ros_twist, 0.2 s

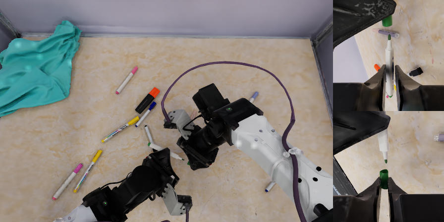R 263 -87 81, -22 49 -84, 80 -40 -44, 11. L 285 -13 79, 52 -65 -56, -53 27 -81, 12. Camera 163 -17 747, 36 1 -93, 1 -100 -1

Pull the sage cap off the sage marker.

right_twist: {linear: {x: -0.001, y: 0.000, z: 0.002}, angular: {x: -0.03, y: 0.01, z: -0.01}}
right_gripper: {position: 0.000}
left_twist: {linear: {x: 0.001, y: 0.003, z: 0.001}, angular: {x: 0.00, y: 0.01, z: -0.02}}
left_gripper: {position: 0.000}
